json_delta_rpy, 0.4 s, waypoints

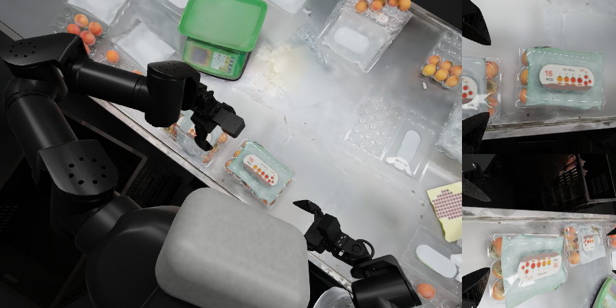R 232 -109 115, -7 74 -67, 99 -3 -13, 92. L 300 193 154, 1 -31 -95, -100 -3 0, 92. Camera 146 31 1002, 15 12 -98, 63 -78 0

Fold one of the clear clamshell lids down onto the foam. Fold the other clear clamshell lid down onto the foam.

{"done": true}
